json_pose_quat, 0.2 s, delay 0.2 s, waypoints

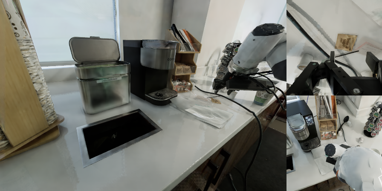R 498 -207 79, 32 -42 -85, 73 69 -6, 61. Camera 265 495 316, 74 -52 -42, -56 -83 4
{"arm": {"position": [0.498, -0.207, 0.079], "rotation": [0.240, 0.372, 0.886, -0.136], "gripper": 0.061}}

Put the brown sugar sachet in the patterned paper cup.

{"arm": {"position": [0.501, -0.217, 0.053], "rotation": [0.250, 0.399, 0.875, -0.115]}}
